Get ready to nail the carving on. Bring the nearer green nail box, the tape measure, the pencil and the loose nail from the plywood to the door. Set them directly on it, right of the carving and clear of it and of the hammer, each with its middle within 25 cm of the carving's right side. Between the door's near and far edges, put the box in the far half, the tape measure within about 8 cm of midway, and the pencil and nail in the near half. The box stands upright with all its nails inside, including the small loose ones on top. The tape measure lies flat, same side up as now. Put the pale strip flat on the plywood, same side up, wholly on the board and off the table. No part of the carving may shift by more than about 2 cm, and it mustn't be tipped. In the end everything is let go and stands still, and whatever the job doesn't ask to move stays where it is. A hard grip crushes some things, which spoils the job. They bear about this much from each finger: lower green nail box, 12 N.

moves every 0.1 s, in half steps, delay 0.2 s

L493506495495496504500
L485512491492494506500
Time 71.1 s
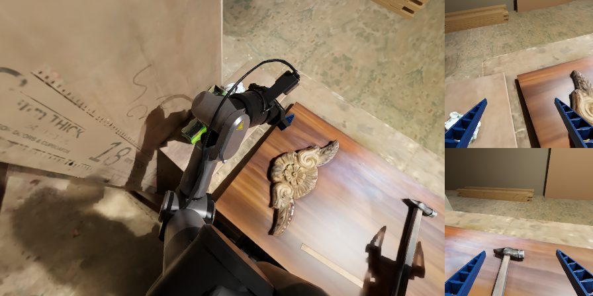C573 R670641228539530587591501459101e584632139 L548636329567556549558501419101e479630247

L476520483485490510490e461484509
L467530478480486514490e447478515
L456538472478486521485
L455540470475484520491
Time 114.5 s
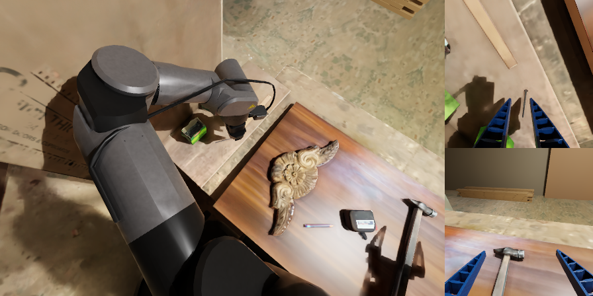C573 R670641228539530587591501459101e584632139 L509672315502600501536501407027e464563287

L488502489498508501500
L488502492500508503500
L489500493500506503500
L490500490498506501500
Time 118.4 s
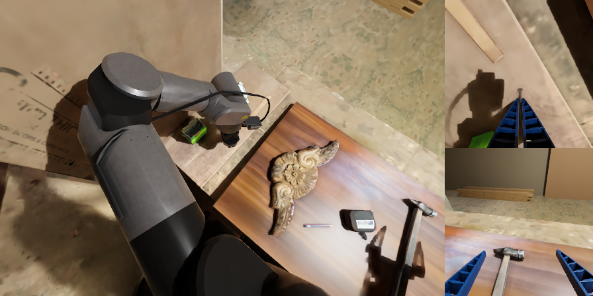C573 R670641228539530587591501459101e584632139 L504680312500600500527499404005e463566287

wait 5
L501482502
L500466500
L507438496500506500496
L511420488500510500496
L531420469502516499496
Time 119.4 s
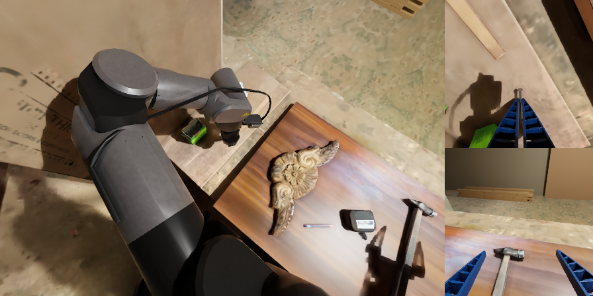C573 R670641228539530587591501459101e584632139 L504674311500600499526499404005e462563286

L545428447500520500496
L551458440499518498496
L549482446500512500496
L545496442498512501496
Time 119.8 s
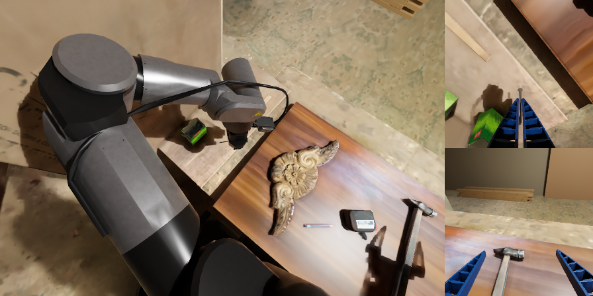C573 R670641228539530587591501459101e584632139 L511660303500600499516499401005e461557285

L532498463499508498496
L530500465499508498496
L538500455500508500496
L550500441500512500496
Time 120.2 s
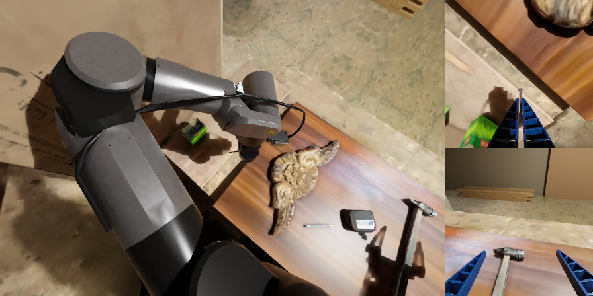C573 R670641228539530587591501459101e584632139 L518658294499600498509498400005e464558286

L530500465500508500496e519524510
L530500465499508498496e520526512
L537502451498508501496
L547502438497512500496
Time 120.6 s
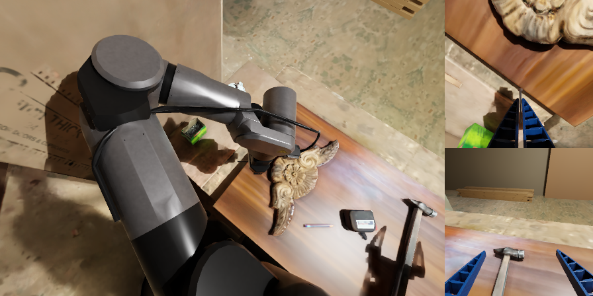C573 R670641228539530587591501459101e584632139 L525658285499600498503498400005e469562289

L532500463499510498496
L528502464500508500496
L539502453500508500496
L547500438499512498496
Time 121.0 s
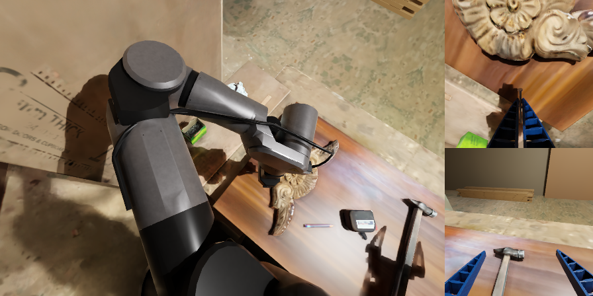C573 R670641228539530587591501459101e584632139 L532658276499600497498497400005e476566292

L529500463500508500496e546498509
L529502463498508501496e553492508
L537500454500510500496
L545500442500512500496
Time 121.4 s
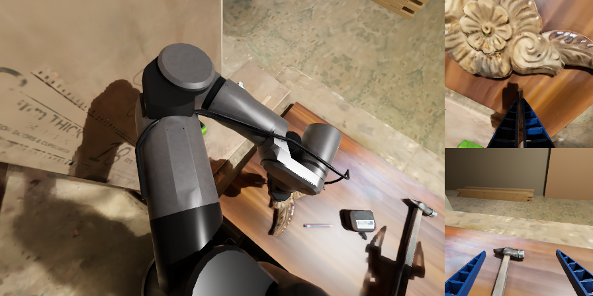C573 R670641228539530587591501459101e584632139 L539658267498600497492497400005e486569294

L528502464500508500496
L530502465499508498496e556490498
L539502453498508501496e574486496
L547500443498512501496
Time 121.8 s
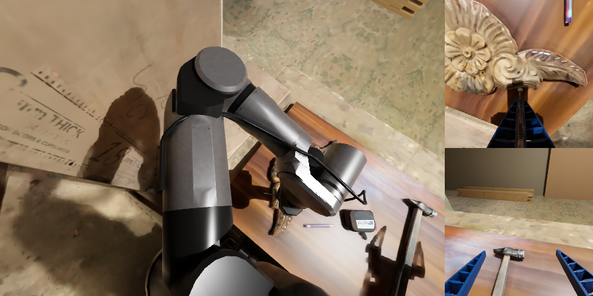C573 R670641228539530587591501459101e584632139 L546658257498600497486496401005e498571295

L529500466500508500496
L528500464500506500496
L539502453500508500496e574484480
L547500441500512500496e588480472
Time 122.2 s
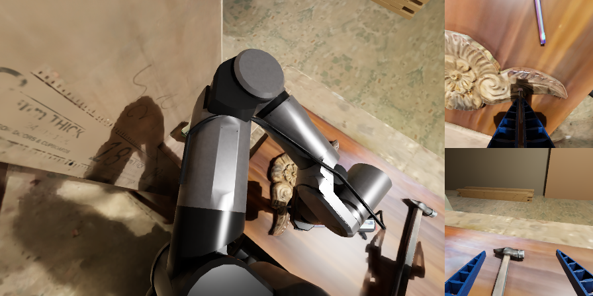C573 R670641228539530587591501459101e584632139 L553658249498600496480496402005e511570293

L529500469501508502496
L529502466500506500496
L537504454500506500496e563490469
L546502439498510501496e575486459
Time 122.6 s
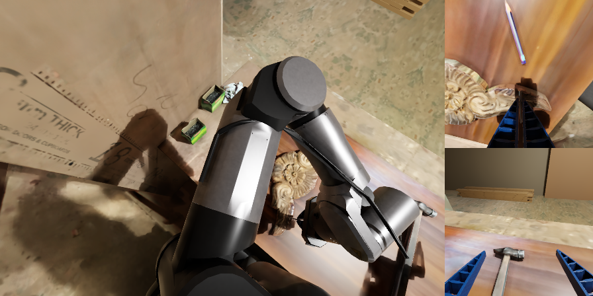C573 R670641228539530587591501459101e584632139 L560658240497600496474495404005e524568289

L527502467500506500496
L527512467500504500496
L532522460
L534522456500504500496e549504462
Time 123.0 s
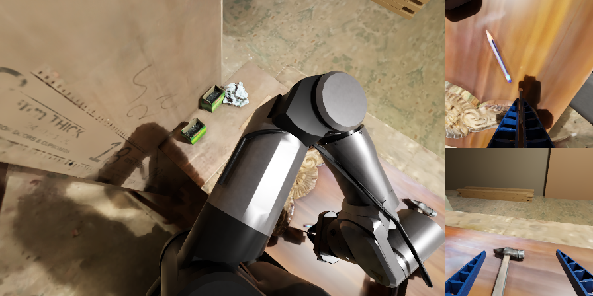C573 R670641228539530587591501459101e584632139 L567659231497600495469495405005e535567283

L526518468e537496469
L514522483
L506526492
L503526495
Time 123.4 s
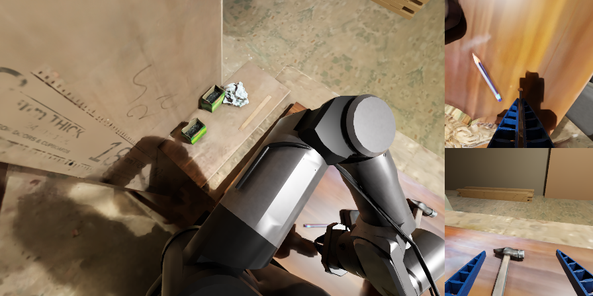C573 R670641228539530587591501459101e584632139 L573663224496600496467495406005e543569277

L503522495
L502518496
L500516497
L502514496
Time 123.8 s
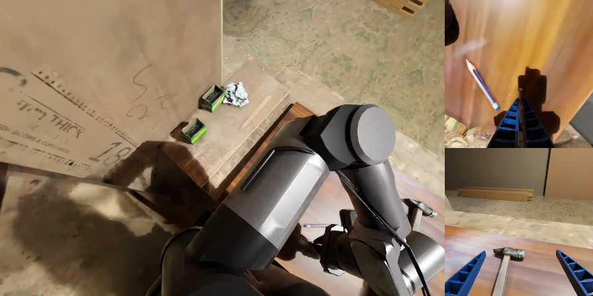C573 R670641228539530587591501459101e584632139 L574667223496600496467495406005e544571275

L502514496
L502514496
L500512497
L500508497
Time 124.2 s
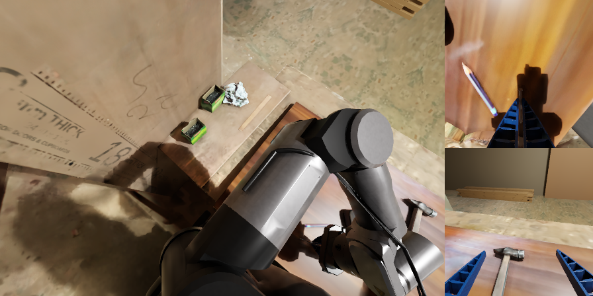C573 R670641228539530587591501459101e584632139 L574669222496600496467495406005e545573274

L500504497
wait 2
L500504497
L500506500
L500504500500500500520
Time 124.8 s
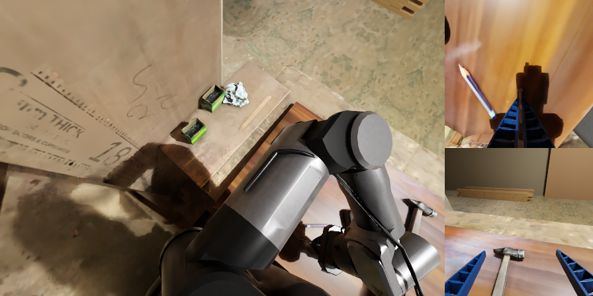C573 R670641228539530587591501459101e584632139 L574670222496600496467495406005e545574274

L500502500500500500520
L500502500500500500515
hold
hold
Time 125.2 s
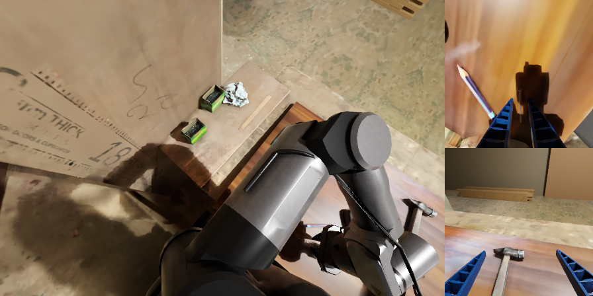C573 R670641228539530587591501459101e584632139 L574671222496600496467495406022e545574274

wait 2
L498482501
L498464501
L493436511502504499506
L485418520502506499506
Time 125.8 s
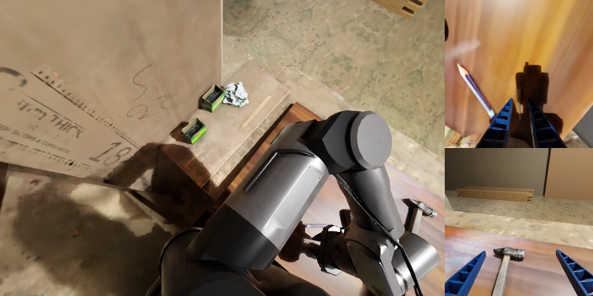C573 R670641228539530587591501459101e584632139 L574669222496600495467494406023e544572275

L473432533503508500511
L462454542503508500508
L454464545501508502505
L451476548501506502506e449458532
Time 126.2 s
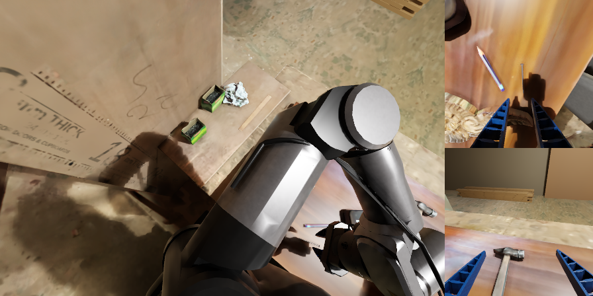C573 R670641228539530587591501459101e584632139 L569656227496600497463495407034e540564279

L448490550503504500506e446462529
L445496553503504500500
L467498532
L466500531500502500507
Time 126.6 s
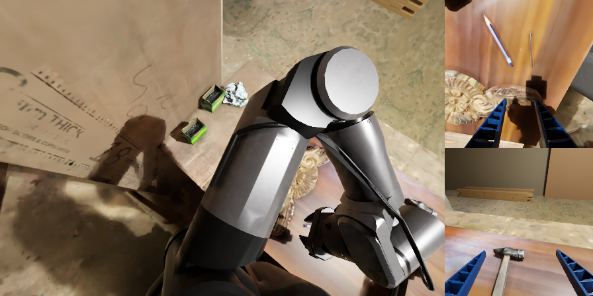C573 R670641228539530587591501459101e584632139 L559653236495600498459496409042e529557285

L455500543501506502507
L444500551
L466500531501502502500
L466502531500504500506
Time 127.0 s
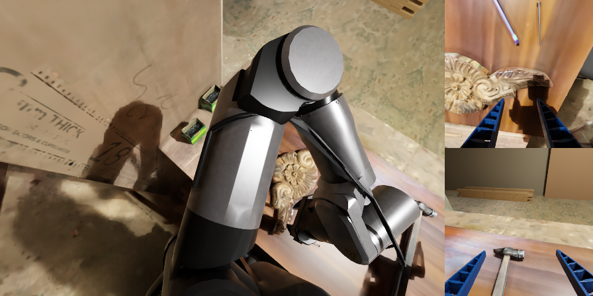C573 R670641228539530587591501459101e584632139 L551652244494600499456497410048e519555290

L455502543502506499506
L443502550501504502500
L465500529
L466500531501500502506
